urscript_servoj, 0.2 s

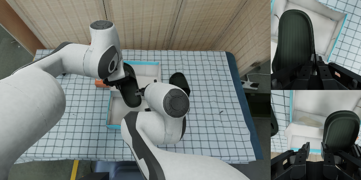R joints -10 -12 33 -155 26 173 125, 486 -87 232, 47 15 -87, -18 98 7, 26. L joints -12 14 -8 -114 -5 118 102, 517 44 209, -19 -5 -98, -27 96 1, 3. Camera 230 -35 861, 38 0 -93, -2 -100 -1
servoj([-0.1698, -0.2089, 0.5793, -2.6998, 0.4581, 3.0256, 2.1805]) # right
rq_move(177) # right
servoj([-0.2014, 0.2369, -0.1437, -1.9848, -0.0850, 2.0590, 1.7807]) # left
rq_move(247) # left

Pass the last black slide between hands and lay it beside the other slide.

servoj([-0.1989, -0.1983, 0.6106, -2.6898, 0.4184, 3.0257, 2.2112]) # right
rq_move(176) # right
servoj([-0.2074, 0.2583, -0.1519, -1.9595, -0.0771, 2.0440, 1.8050]) # left
rq_move(254) # left
